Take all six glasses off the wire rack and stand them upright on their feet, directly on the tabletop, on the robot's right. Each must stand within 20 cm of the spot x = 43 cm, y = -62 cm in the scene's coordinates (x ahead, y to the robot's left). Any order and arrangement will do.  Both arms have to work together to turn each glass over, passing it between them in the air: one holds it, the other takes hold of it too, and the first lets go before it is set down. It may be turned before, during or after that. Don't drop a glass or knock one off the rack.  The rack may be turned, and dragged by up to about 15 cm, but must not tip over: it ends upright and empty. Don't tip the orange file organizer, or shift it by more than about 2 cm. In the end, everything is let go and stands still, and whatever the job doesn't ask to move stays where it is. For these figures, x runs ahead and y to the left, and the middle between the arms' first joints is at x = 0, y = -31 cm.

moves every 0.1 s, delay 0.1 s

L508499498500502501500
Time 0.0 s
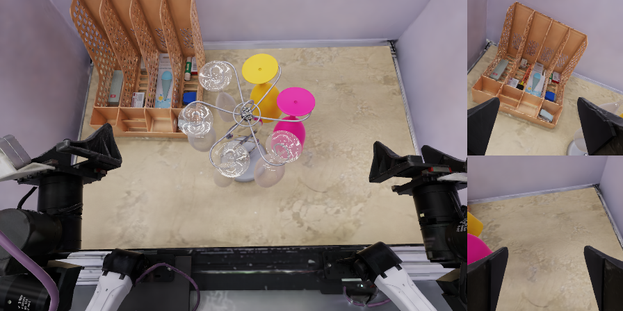C572 R578613292505510599599509494089 L430606297484503599593467517090

L516498495500505502500
L528496491500508504500
L534494488500510505500
L536491485501509506500
L533488484502507506500
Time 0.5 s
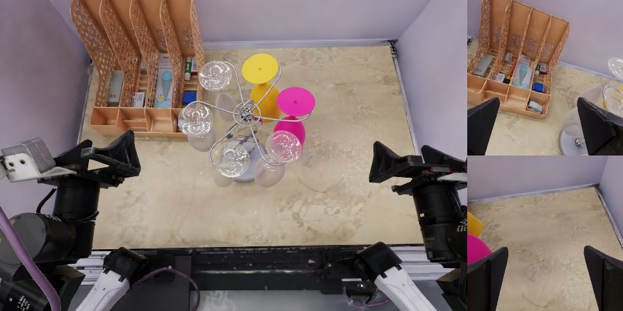C572 R578613292505510599599509494089 L442607295498505600595470503090

L524486487502503505500
L522485487502502505500
L522484486502501504500
L528483484503503504500
L517485488503501502500
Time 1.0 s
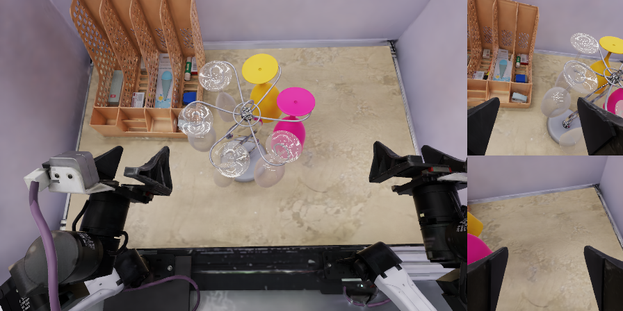C572 R578613292505510599599509494089 L458606289513506599597478488090

L514486487503500502500
L514486483504501501500
L524484475504505501500
L519486480503504500500
L516492482503502501500
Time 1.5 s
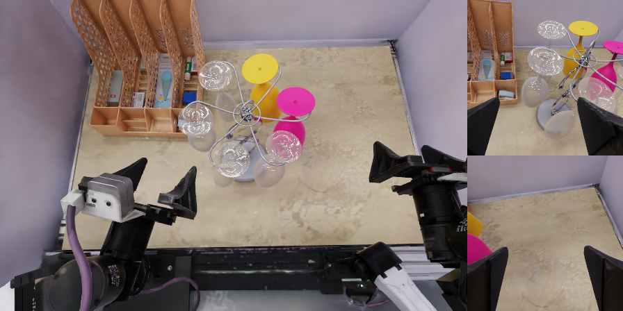C572 R578613292505510599599509494089 L471605281525505597596485476090

L515496480503502501500
L521499474504505501500
L518502479503504501500
L518514485503502503500
L518520487502501504500
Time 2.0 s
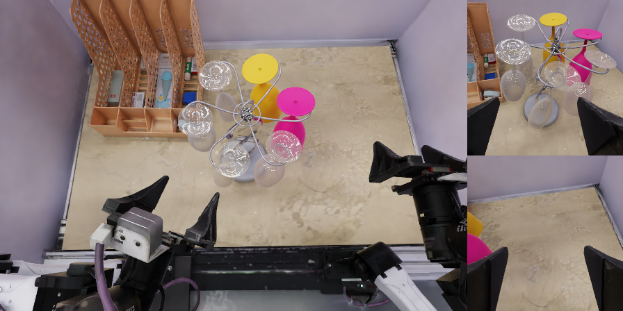C572 R578613292505510599599509494089 L480605272534502594594489467090

L523526484502503504500
L520519486502503503500
L519522491502502503500
L518524495502501502500
L522531494502502503500
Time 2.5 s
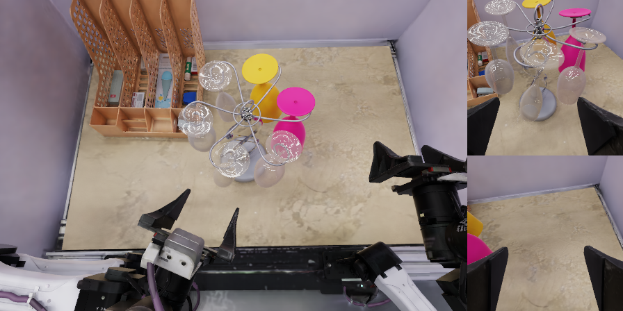C572 R578613292505510599599509494089 L489615268537502593593497463090

L518524495502502501500
L520525495502503501500
L520525497502503500500
L523528498502504500500
L519521498502503500500
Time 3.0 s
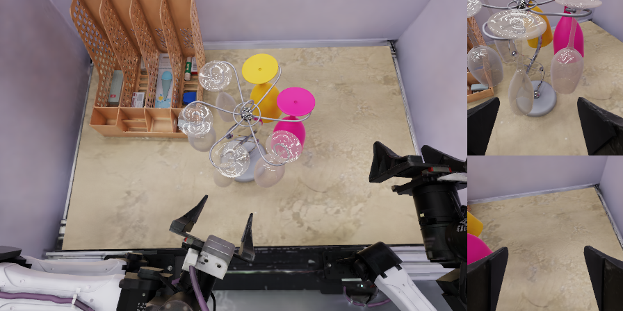C572 R578613292505510599599509494089 L496629267538503593593505462090

L520522499503504499500
L521522501503503498500
L520522502503503498500
L520521504504503498500
L517514505503503496500
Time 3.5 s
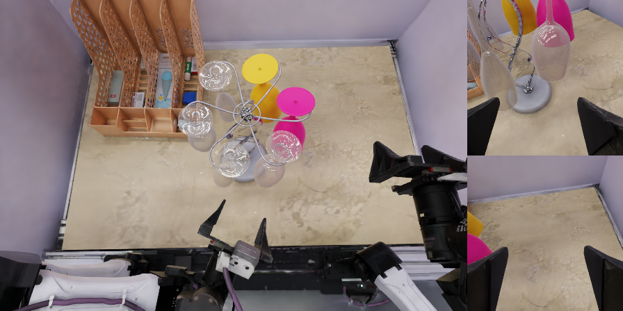C572 R578613292505510599599509494089 L504642266541502591590513459090

L516509506503502495500
L514507505503502495500
L509501504502502495500
L507499505502501496500
L506496507501500496500
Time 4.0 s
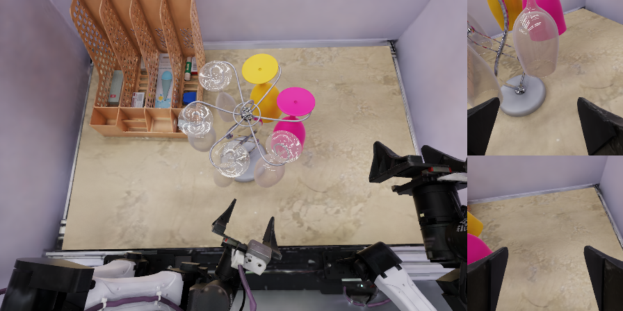C572 R578613292505510599599509494089 L509649267542499591590514459090

L507499508501499497500
L508500507
L509498507
L509496507501500497500
L509494506501500496500
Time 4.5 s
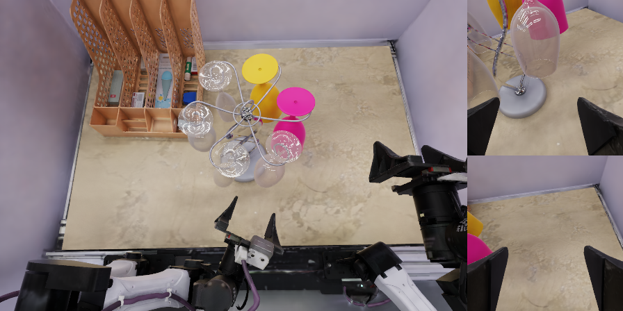C572 R578613292505510599599509494089 L510652270540499592591515460090

L509492504501500496500
L508490502501501496500
L507488502501501496500
L506489502501501496500
L506490502501501496500
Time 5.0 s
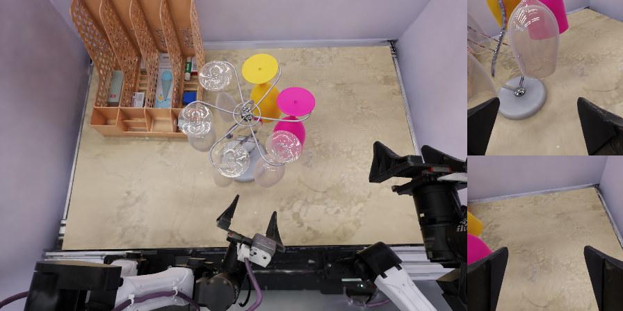C572 R578613292505510599599509494089 L511653271540498592591516461090

L506491502500501496500
L505492501500501497500
L503495501
L501497500
hold
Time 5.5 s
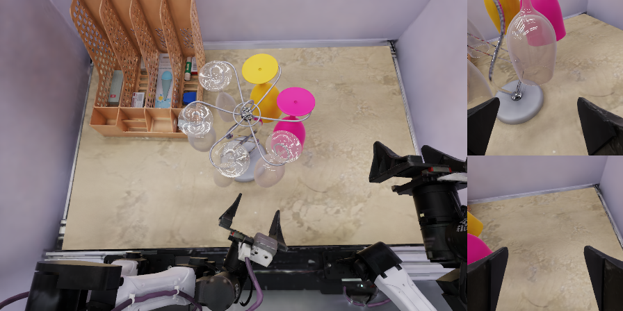C572 R578613292505510599599509494089 L513651271540496591591513460090

hold
hold
L502498509500497499500
L506496517500495499500
L510495528500492498500
L513500532500491499500
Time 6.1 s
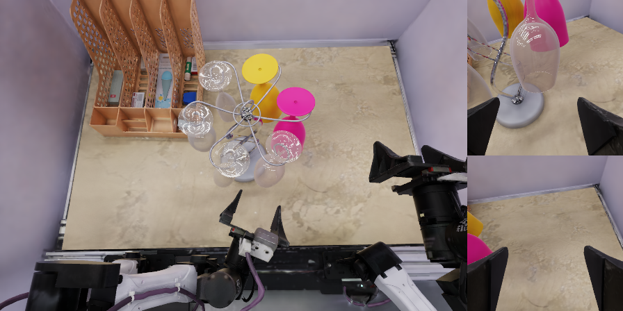C572 R578613292505510599599509494089 L513648274537495593593510464090

L510506523499494502500
L509508520499495502500
L508506518499496501500
L509506520499495500500
L507508515499496501500
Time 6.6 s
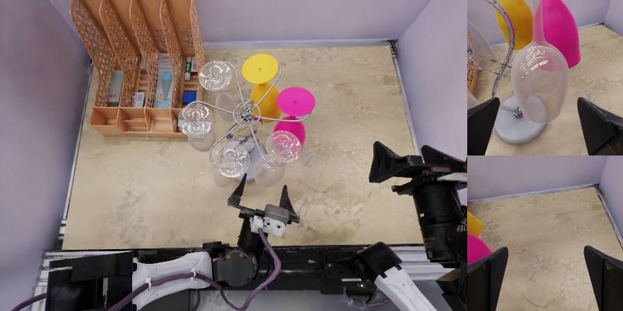C572 R578613292505510599599509494089 L517646286526495596596509474090

L506509511499497501500
L505508509499498501500
L505508510500497500500
L504508510
L504508508500498500500
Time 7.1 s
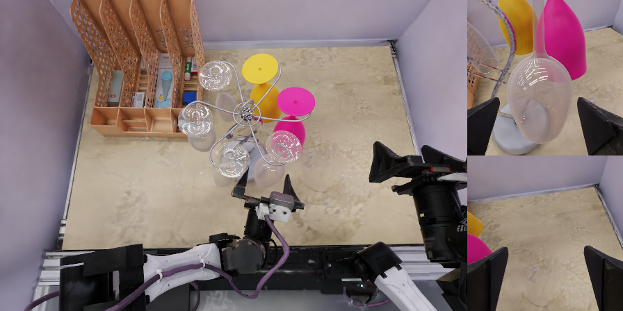C572 R578613292505510599599509494089 L518647290523495597597509478090

L503505508500498500500
L504503509
L504503507500498499500
L503505504
L503507501
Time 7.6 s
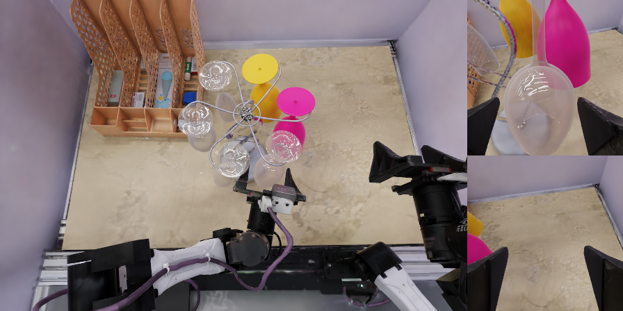C572 R578613292505510599599509494089 L518647293520494598598508481090

L502507500
L501506500
L501506500
L501505500
L501503500
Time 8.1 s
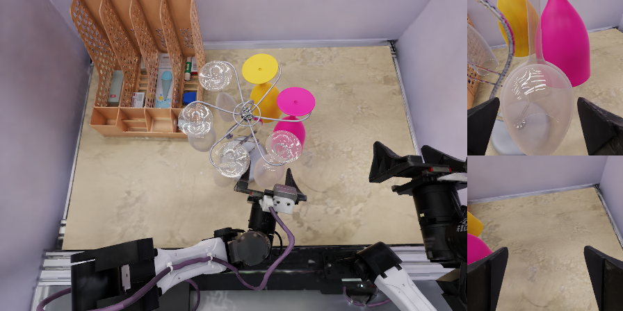C572 R578613292505510599599509494089 L519648293520495598598509481090

hold
hold
hold
hold
hold
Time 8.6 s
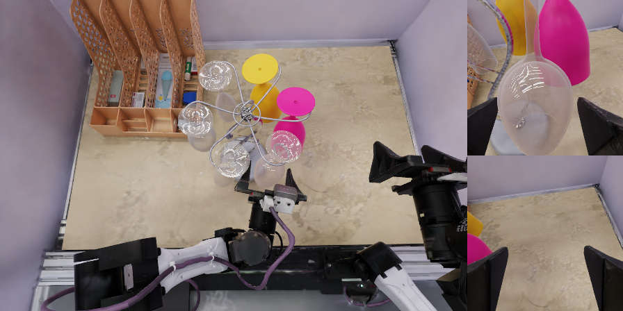C572 R578613292505510599599509494089 L519648293520495598598509481090

hold
L499500499500500500460
L499500499500500500460
L499500500500500500460
L499500500500500500460
L499500499500500500460
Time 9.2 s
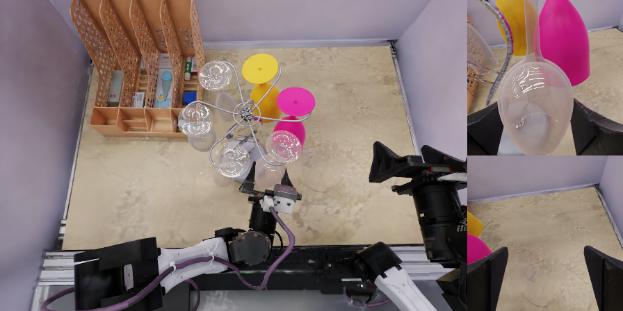C572 R578613292505510599599509494089 L519648293520495598598508481068

L499500499500500500460
L501495498497500499490
L503489497495500497490
L505484496493500496490
L506478495492500495490
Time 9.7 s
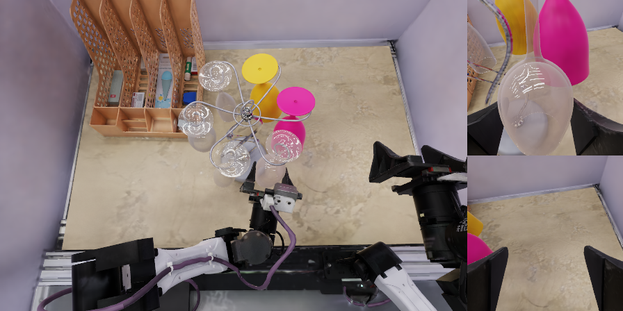C572 R578613292505510599599509494089 L520648293519497598598507481068

L505479495494501495490
L504484495495501496490
L503492489497503498490
L504494482498505499490
L503492476499507498490
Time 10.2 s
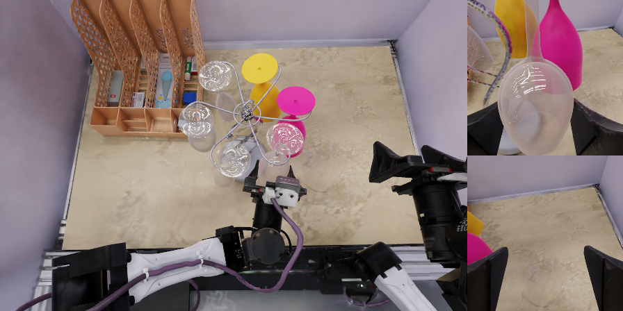C572 R578613292505510599599509494089 L521644292519502598598501481068

L501489473499508497490
L494491475500507497490
L488495479500506499490
L484499486500504501490
L483499492
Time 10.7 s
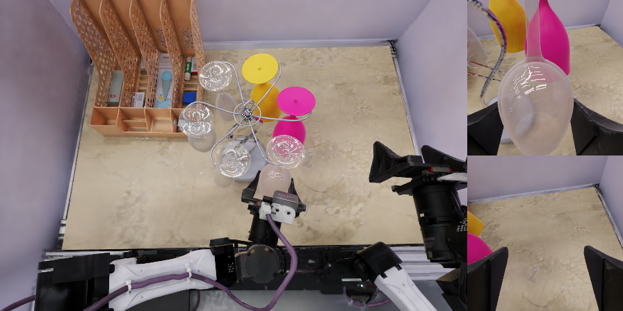C572 R578613292505510599599509494089 L521641285526502597597499474068

L483499502500499500490
L482501511500496501490
L484503522500493502490
L484504529500491502490
L493505530499491503490
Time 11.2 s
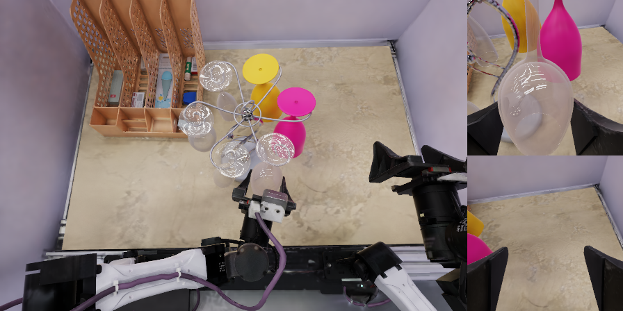C572 R578613292505510599599509494089 L515641288522502597597499478068

L505506527499493504490
L518504520499496503490
L524502515
L526499506499502501490
L526497499500504500490
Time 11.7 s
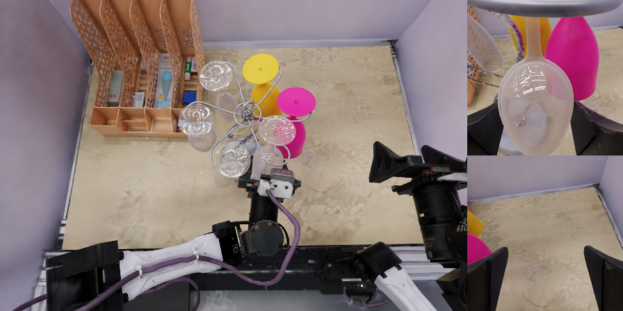C572 R578613292505510599599509494089 L518644296514503599599502486068

L522497496500505500490
L518497492500504500490
L516496489500504500490
L515495486500504500490
L513495486500504500490
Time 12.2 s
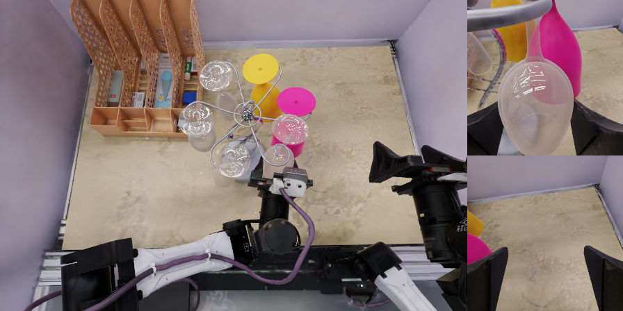C572 R578613292505510599599509494089 L524643296517503599599502483068

L511496488
L509497490
L509497490
L508497491
L506498493
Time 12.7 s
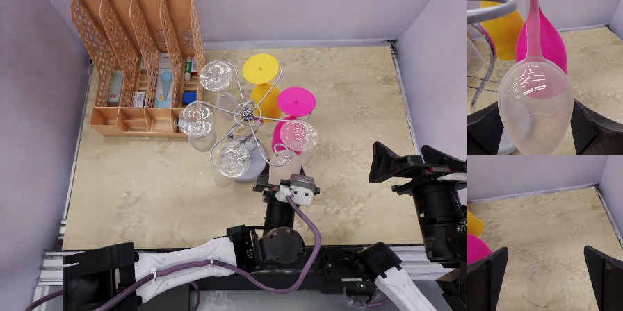C572 R578613292505510599599509494089 L527642293520503598598501480068

L504498495
L503499496
L503499496
L503498496
L503499497
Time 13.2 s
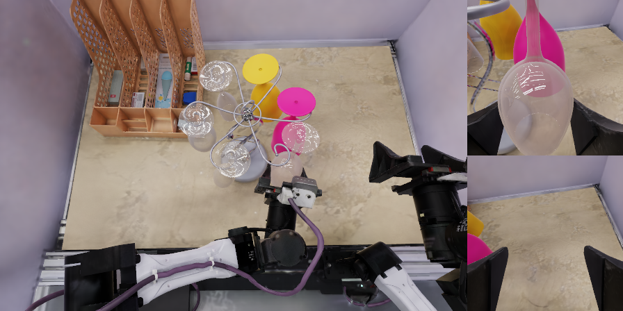C572 R578613292505510599599509494089 L528642292520503598598502480068

L502499498
hold
hold
hold
hold
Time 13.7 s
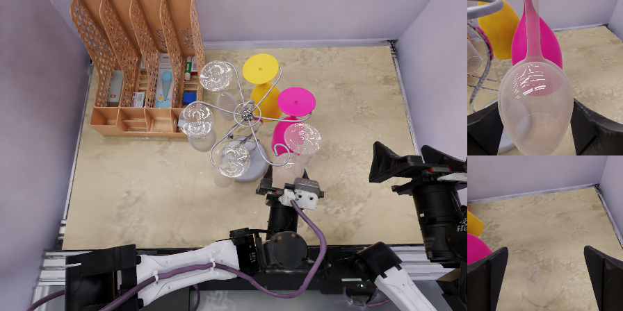C572 R578613292505510599599509494089 L528642291520504598598502480068

hold
R497498501500498497460 L505498492500502499490
R494497503500495495460 L509495484500503498490
R489493505501491490469 L510491470499507495490
R485489507502488487495 L507488462498510491490
R480484508504484483500 L498487459497512487490
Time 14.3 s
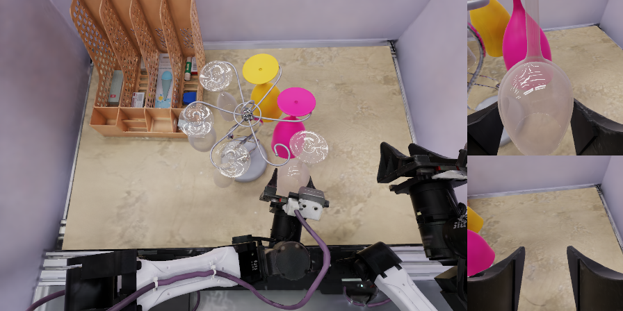C572 R576614293501512599600504498048 L532641285525503597597500475068

R478477509506482481500 L487482459496513483490
R476471510509480480500 L480481462495513481490
R475467510511480480500 L480482464493514479490
R475467510512479480500 L482485467492515480490
R474467509513479480500 L484488468492517481490
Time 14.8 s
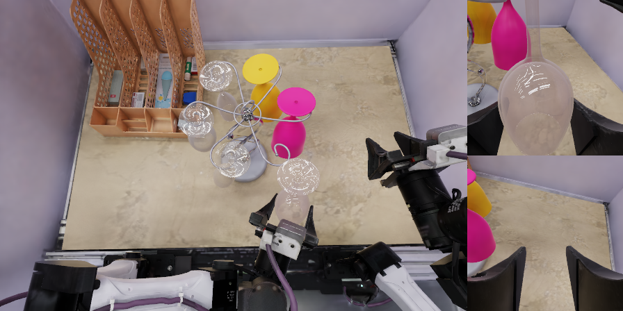C572 R568612297483514598596481519047 L529634269540502592590479461068

R474466508514479481500 L484487473491517483490
R474466508515479481500 L484486477490518484490
R474465508517479481500 L483481484489518485490
R474464508518479481500 L483481488488519486490
R474464508519478482500 L484480494488519488490
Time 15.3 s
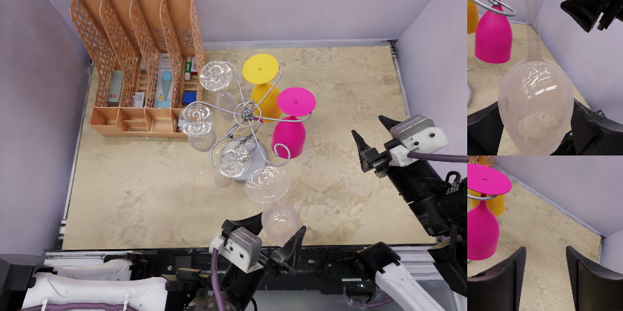C572 R558608301463514592581457539047 L522624260556499583573453450068

R473463507520478483500 L485482499487519490490
R474463507521478484500 L486482507486519491490
R473463505522478484500 L487477509485520491490
R473463505523479484500 L490470510484520489490
R473462504524479485500 L491468510483521489490
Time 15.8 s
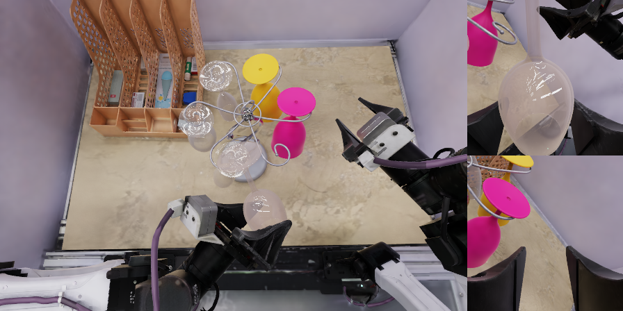C572 R548603307442513580556434551047 L513611265570500571552431449068

R473461504525479486500 L494471510482522489490
R473463505525478487500 L496474511482523489490
R473463505526479487500 L497475511481523488490
R474463505527479488500 L499473510481524487490
R473463503527478489500 L501473511480524487490
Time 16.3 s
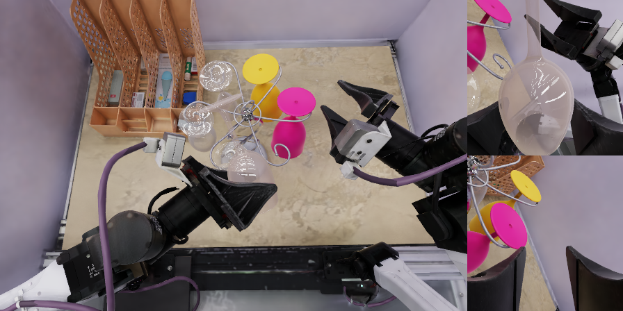C572 R539598310427510568533418548046 L509601276578503562536416459068

R473463503528478490500 L501472512481524487490
R473464503528479491500 L499472514481524487490
R473465502528479492500 L497471515482524487490
R474465502529479493500 L497470515483524487490
R475465501529479494500 L498470513484524488490
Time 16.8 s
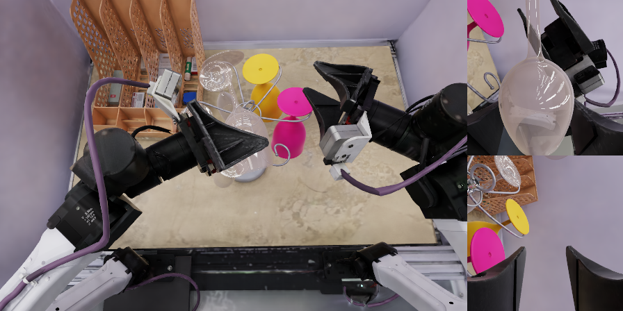C572 R528592314413506549512406532046 L507594290588506547518404479068

R483470498523484496500 L499475503490520490490
R483472498521486497500 L501475498492519491490
R484474497520487498500 L501475496495517492490
R483474499519487498500 L501472499496515492490
R483480499515489499500 L501477501498512493490
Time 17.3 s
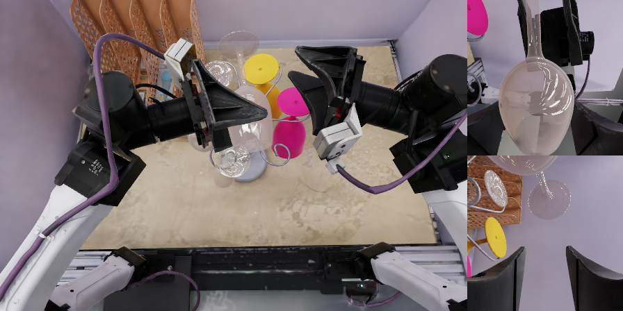C572 R521587317406502533502401513046 L509589295596506528507400497068

R485483497511491499500 L500483498500509495490
R487484495509493500500 L499485496502508496490
R487483493508493501500 L498484496504506496490
R487486493506494501500 L498485497504505496490
R488487495506494501500 L498488499503505497490
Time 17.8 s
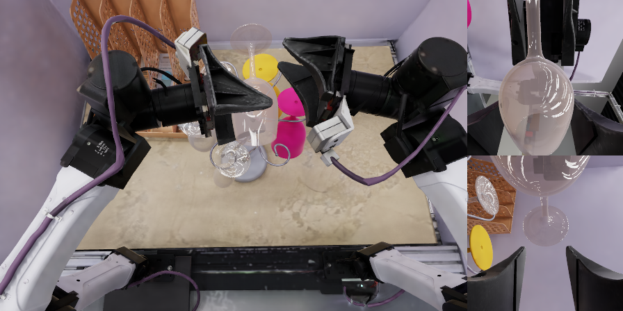C572 R516585319403502526500400505046 L510586296598504519503400504068

R488487495505495501500 L498489500503504497490
R491487495505496501500 L497489499504504497490
R494487494505497501500 L496491498505502497490
R497487494505498501500 L495491498506502497490
R497487494504498501500 L495491499506501497490
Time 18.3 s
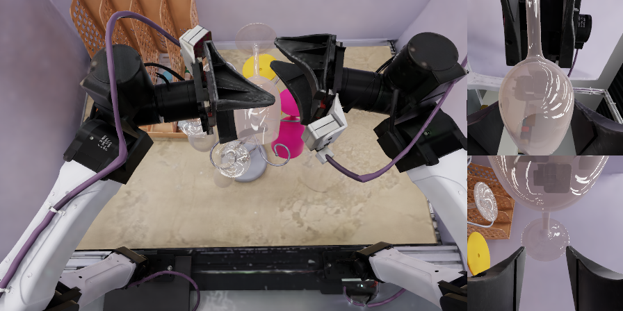C572 R513585319403502523499400504046 L511585296599504516503400507068

R497487494504498501500 L495491499506501497490
R498487494504498501500 L496492499506501498490
R498490494503498501500 L497494499504501498490
R499495496 L498496498
R499498498 L499498499
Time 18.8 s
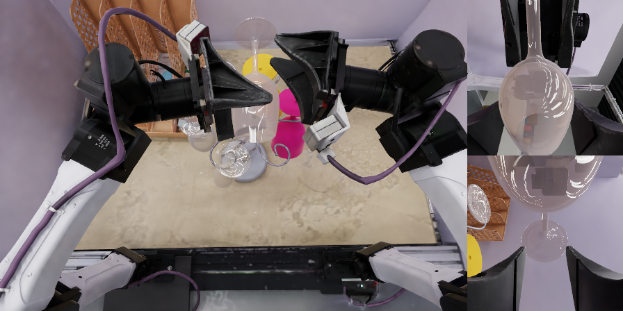C572 R513582318402500521500400500046 L510583296599501515501400502068

R500498499
hold
hold
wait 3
R494499499500498500500
R488498498500496500500
